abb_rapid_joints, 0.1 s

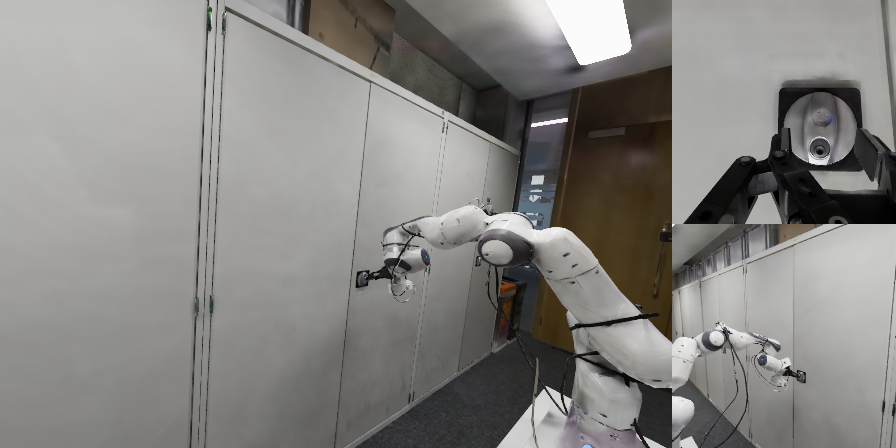R joints 37 37 -33 -92 134 179 -112, 796 37 470, 85 -3 -53, 3 100 -1, 53. Camera -48 903 832, 80 -59 -9, -58 -81 9
MoveAbsJ [37.1,37.0,-33.1,-91.7,134.1,179.1,-112.2], vmax, fine, tool0;
g_MoveTo 53.0;

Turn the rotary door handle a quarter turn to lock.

MoveAbsJ [53.5,27.4,-48.4,-109.0,147.7,173.8,-124.7], vmax, fine, tool0;
g_MoveTo 53.2;
